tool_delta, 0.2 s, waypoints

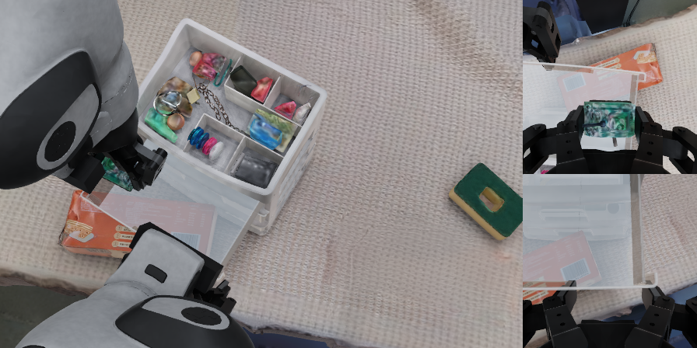R -83 711 106, 22 89 39, 86 1 -51, 65. L -169 624 219, -6 99 -11, -89 0 46, 46. Camera 854, 0 95 32, 100 0 0

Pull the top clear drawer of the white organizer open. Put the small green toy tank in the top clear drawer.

R499501499500501500485 L503488501500500502474
